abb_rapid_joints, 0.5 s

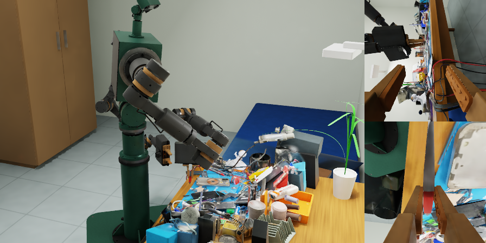R joints 145 -88 -9 103 55 -101 -149, 234 -153 49, -6 -20 -98, 96 -29 0, 9. L joints -64 -85 116 -78 71 -59 51, 187 87 28, 17 -98 -1, -1 0 -100, 41. Base. Head -30 60. Camera -167 -1791 922, 20 92 -34, 98 -22 0
T_ROB_R: MoveAbsJ [145.2,-87.7,-8.8,103.5,54.9,-101.2,-148.6], vmax, fine, tool0;
T_ROB_R: g_MoveTo 9.2;
T_ROB_L: MoveAbsJ [-63.9,-85.5,116.2,-77.9,71.0,-58.8,50.7], vmax, fine, tool0;
T_ROB_L: g_MoveTo 41.0;
Set_base [0.0,0.0,0.0];
Set_head [-29.9,59.9];

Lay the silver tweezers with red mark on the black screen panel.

T_ROB_R: MoveAbsJ [145.3,-86.9,-7.9,103.9,55.0,-101.5,-147.0], vmax, fine, tool0;
T_ROB_R: g_MoveTo 0.0;
T_ROB_L: g_MoveTo 40.4;
Set_head [-29.8,59.8];
